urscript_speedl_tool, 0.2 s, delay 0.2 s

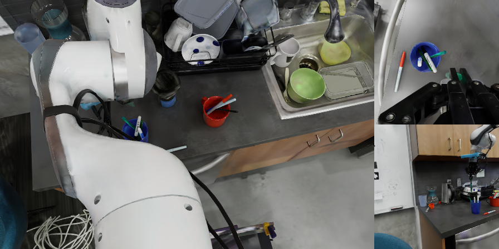R -177 644 335, -21 98 0, -45 -10 89, 10. Camera 932, 1 93 36, 100 -1 0

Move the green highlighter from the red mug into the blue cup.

speedl(in_tool([-0.001, 0.001, 0.000, 0.00, 0.00, 0.00]), a=5)
rq_move(255)
